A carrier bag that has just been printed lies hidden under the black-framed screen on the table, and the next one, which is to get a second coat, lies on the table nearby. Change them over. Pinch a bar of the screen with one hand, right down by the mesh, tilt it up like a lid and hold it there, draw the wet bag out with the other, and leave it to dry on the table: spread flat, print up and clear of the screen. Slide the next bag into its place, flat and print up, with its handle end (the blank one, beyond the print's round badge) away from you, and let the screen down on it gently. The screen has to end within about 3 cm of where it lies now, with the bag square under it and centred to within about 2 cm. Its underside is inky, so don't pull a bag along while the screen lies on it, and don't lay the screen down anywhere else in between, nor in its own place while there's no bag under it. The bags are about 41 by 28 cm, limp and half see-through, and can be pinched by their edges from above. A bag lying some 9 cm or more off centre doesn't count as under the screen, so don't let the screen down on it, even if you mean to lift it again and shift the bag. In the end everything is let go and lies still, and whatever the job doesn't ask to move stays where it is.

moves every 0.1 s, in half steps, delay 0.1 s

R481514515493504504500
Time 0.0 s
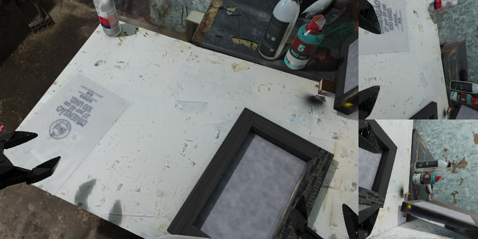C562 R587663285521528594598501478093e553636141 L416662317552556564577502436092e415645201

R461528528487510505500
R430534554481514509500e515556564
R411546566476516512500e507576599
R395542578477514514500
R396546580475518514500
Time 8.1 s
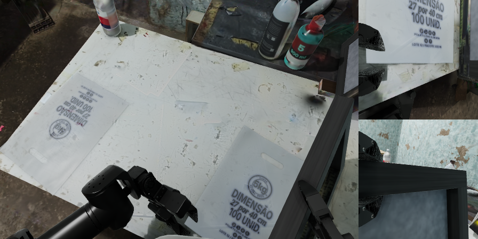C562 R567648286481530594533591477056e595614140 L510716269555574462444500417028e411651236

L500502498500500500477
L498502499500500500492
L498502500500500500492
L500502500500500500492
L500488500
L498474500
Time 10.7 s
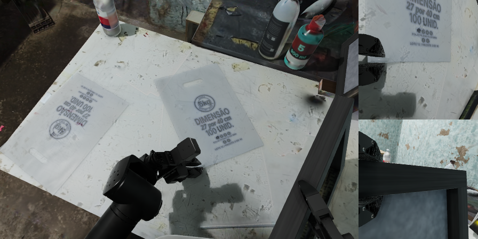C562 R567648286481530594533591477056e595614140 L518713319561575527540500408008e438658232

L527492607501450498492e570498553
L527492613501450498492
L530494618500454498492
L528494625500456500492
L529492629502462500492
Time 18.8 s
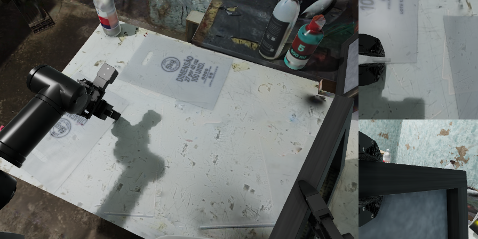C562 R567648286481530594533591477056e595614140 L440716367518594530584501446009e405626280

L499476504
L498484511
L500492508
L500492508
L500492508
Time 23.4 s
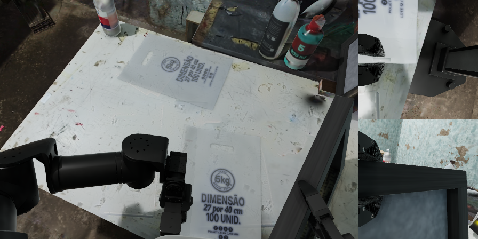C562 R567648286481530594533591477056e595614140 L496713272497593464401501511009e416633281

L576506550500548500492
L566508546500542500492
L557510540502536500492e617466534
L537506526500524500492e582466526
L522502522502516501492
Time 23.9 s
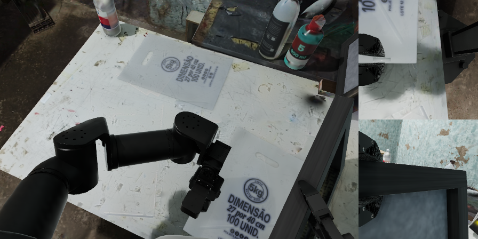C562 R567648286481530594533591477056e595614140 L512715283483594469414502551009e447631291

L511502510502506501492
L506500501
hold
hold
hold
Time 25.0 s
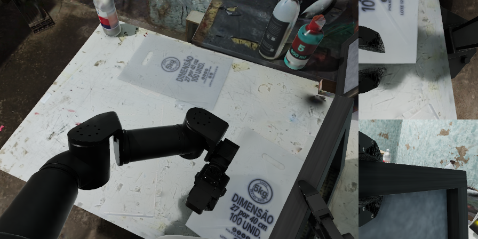C562 R567648286481530594533591477056e595614140 L514715285481594470416501555027e453628293

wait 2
L495476503
L489452507
L461446534501492498508
L433450555501484498508e417456530
R484510512494500493490 L410464571502476501509e406450527
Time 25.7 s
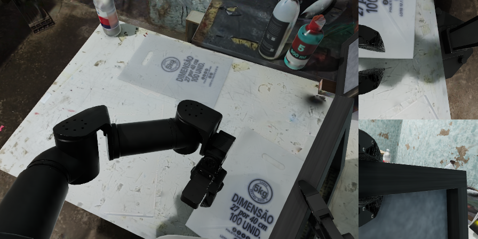C562 R567648286481530594533591477056e595616142 L510706288483593469415502552031e446625295

R466520522490500486490 L405472574502476501506
R441532537485498479490 L402478571500476500507
R423542547481498474490 L404476572500476500505
R414554553479498470490e459626604 L410476571500476500506
R409560557478496468490 L413478568502478500500
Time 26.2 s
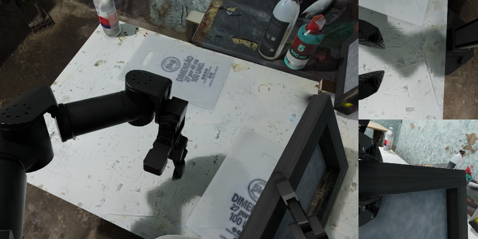C562 R557658293491546588551578464056e595630155 L487699305489593466406501534041e426616298

R413564556480496470490 L436484550502482500500
R418566554480496468490 L457488535500488500500
R426574551480496468490 L481494515
R431576547482498467490 L491498506e497482505
R442586541480498466490e423534584 Le499482506
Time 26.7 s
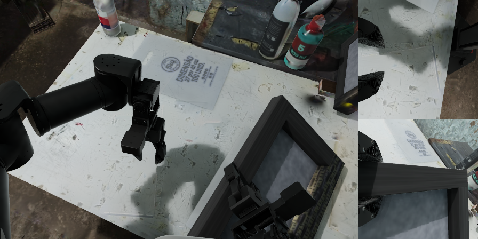C562 R540680304508565575571549450056e577653181 L475696314493594465403501523044e418612297

R447592535480496466490 L496500501
R460594530480498466490
R467594524480498466490
R476576518483498473490
R485558514487498478490
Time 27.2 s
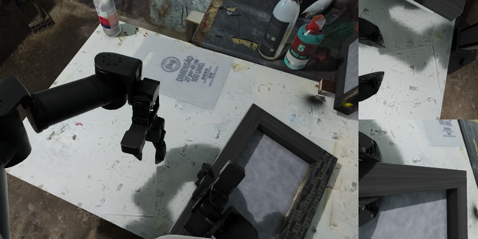C562 R530705311529574561581514444056e560658199 L475696315493594466403501523044e418610298

R492536510492500485490
R494522508496500491490
R494514508497500495490e504496526 Le501488506
R494512508497500495490e506496527 Le501486506
R495506505 L497498503
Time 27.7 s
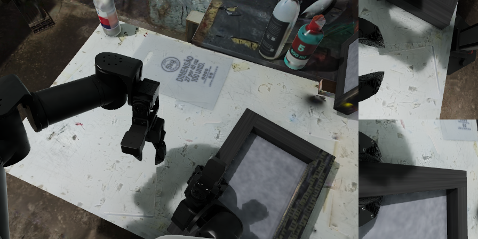C562 R529714312538574556582502443056e556657206 L475696314493594465403501523044e418609298

R496504501
R498502499500498500526
R500502498500498500526
R500502498500498500524
R499502496500498498511
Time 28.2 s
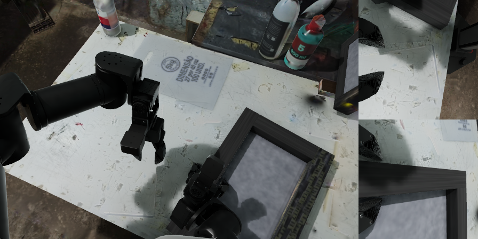C562 R529715313538574556582501443074e556657208 L475696314493594465403501523044e418608298

hold
hold
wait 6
R498474500
R498446499
R510410500
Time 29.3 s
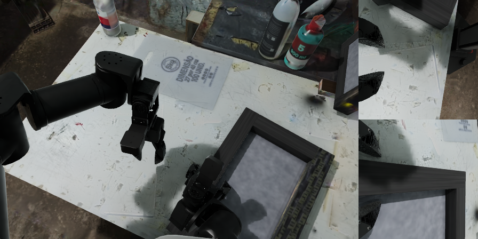C562 R529712311538574555583499444081e557657207 L475696315493594465403501523044e418608298

R524390498
R558400494
R584422488
R582448489
R555466491
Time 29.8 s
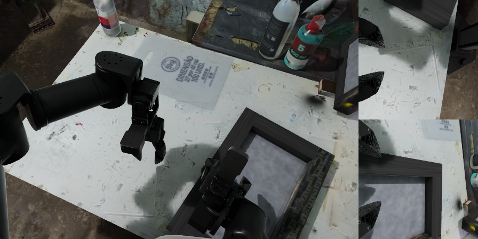C562 R540690309538574556583499444081e565657205 L475696315493594465403501523044e418608298

R528486495
R512496499
hold
hold
hold
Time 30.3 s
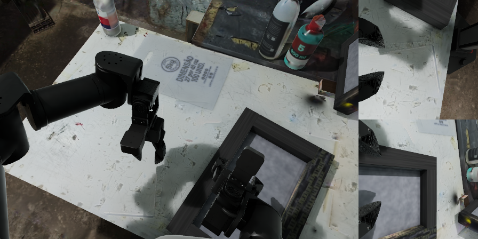C562 R546687308538574556583500444081e566657203 L475696315493594465403501523044e418608298

hold
hold
hold
hold
hold
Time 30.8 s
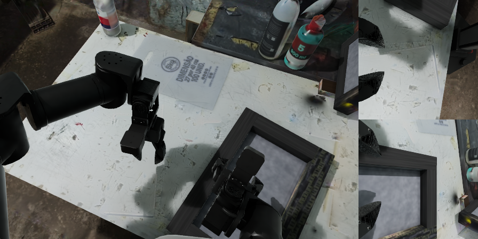C562 R546687308538574556583500444081e566657203 L475696315493594465403501523044e418608298

hold
hold
hold
hold
hold
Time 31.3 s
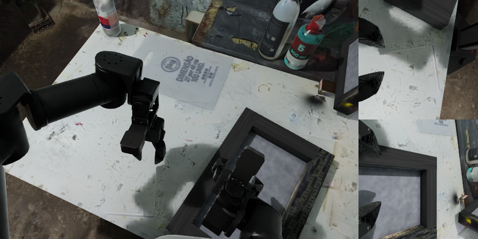C562 R546687308538574556583500444081e566657203 L475696315493594465403501523044e418608298

done
